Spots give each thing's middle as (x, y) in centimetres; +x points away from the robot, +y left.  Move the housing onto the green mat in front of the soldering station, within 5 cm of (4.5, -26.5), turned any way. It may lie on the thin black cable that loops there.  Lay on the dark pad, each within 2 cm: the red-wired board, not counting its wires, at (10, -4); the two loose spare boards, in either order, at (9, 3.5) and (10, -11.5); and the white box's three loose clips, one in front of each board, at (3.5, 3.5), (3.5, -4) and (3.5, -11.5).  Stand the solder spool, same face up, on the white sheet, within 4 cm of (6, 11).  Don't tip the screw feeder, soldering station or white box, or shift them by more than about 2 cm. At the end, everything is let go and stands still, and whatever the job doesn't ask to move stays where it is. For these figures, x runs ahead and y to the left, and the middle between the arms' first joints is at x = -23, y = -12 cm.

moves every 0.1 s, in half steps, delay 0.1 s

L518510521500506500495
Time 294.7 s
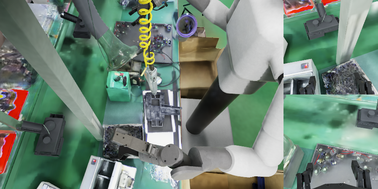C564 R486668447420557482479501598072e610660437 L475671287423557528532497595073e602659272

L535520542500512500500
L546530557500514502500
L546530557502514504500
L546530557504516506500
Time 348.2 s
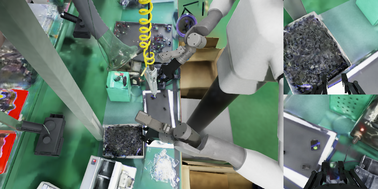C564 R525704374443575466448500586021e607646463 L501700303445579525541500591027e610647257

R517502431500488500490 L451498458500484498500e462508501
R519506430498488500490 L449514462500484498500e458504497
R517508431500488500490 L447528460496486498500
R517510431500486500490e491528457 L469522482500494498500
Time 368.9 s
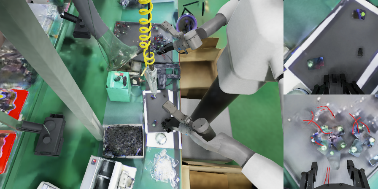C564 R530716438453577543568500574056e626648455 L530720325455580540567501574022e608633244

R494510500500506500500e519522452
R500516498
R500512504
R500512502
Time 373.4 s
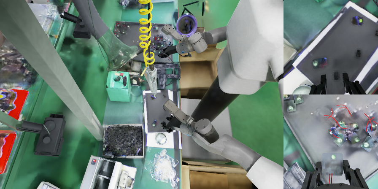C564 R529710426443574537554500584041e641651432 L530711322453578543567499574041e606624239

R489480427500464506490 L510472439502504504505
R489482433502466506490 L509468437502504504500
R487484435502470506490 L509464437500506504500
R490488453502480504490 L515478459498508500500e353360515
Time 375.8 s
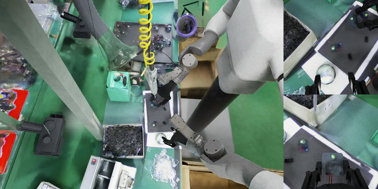C564 R518713347441558443430500572041e606657446 L531702306452574547569500572054e581586233

R494516478498488502490
R497512484500492502490
R495508492
R500512494498498500490
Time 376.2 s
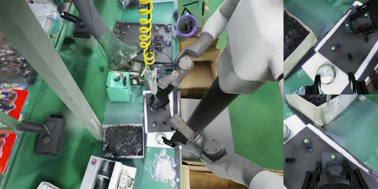C564 R517715344444557440426499568041e603657446 L531702306452574547569500572054e581586233

R498514496
R498512498
R500510496
R500512496500498502490
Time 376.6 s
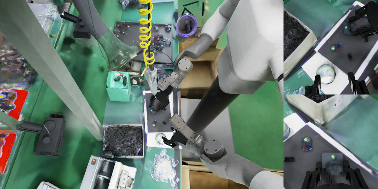C564 R517718344444557439426500567041e602657445 L531702306452574547569500572054e581586233

R500508496
R500506500500498500514
R502506500500500500515
R502504502500500500513
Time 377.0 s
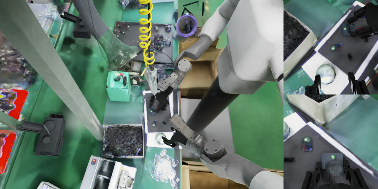C564 R517719343445557439425499567051e602658444 L531702306452574547569500572054e581586233

hold
hold
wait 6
R500478502
R502456504
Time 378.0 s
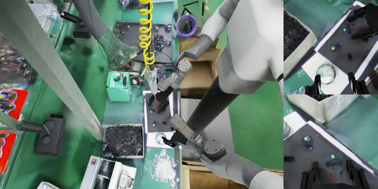C564 R518718343445556439425499567054e602657445 L531702306452574547569500572054e581586233

R513454519
R522464532
R531478544
R529482540
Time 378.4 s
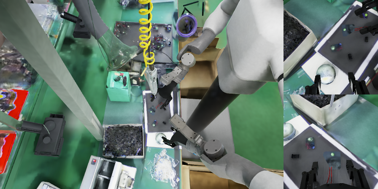C564 R522710348445556438425500566054e606654451 L531702306452574547569500572054e581586233

R522488532
R525472534504506498500
R529460544506508496500
R522472528504504496500
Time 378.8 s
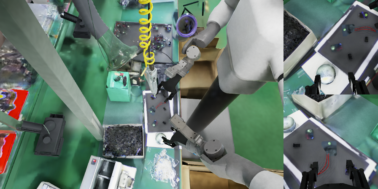C564 R527705356444558441427500569054e610650457 L531702306452574547569500572054e581586233

R507490512e516496503
Re510502495
hold
hold
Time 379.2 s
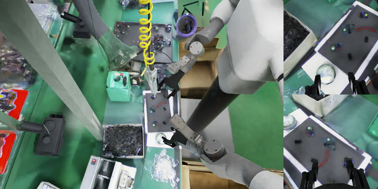C564 R528704357444559442428499569054e613648459 L531702306452574547569500572054e581586233

hold
hold
hold
hold
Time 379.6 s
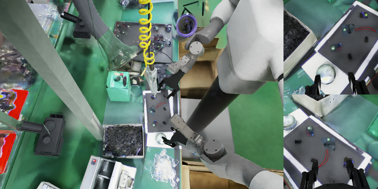C564 R528704357444559442428499569054e613648459 L531702306452574547569500572054e581586233

hold
hold
hold
hold
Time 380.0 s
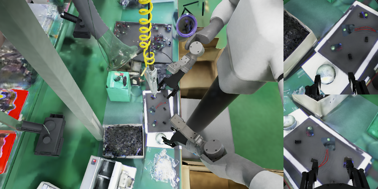C564 R528704357444559442428499569054e613649459 L531702306452574547569500572054e581586233

hold
hold
hold
